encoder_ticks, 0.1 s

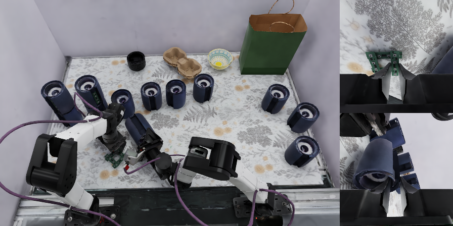R joints 69 130 50 82 38 -68, 294 98 81, 86 52 3, 18 -34 92, 18. L joints -19 93 53 -46 -11 -60, 250 222 25, 14 15 -98, 67 -74 -1, 16. Camera -178 11 952, 54 -1 -84, -6 -100 -3
2838,3532,2619,2983,2481,1278,18,1836,3103,2651,1530,1926,1366,16

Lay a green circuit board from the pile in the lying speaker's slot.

2838,3530,2619,2979,2481,1278,0,1835,3088,2680,1486,1926,1364,0
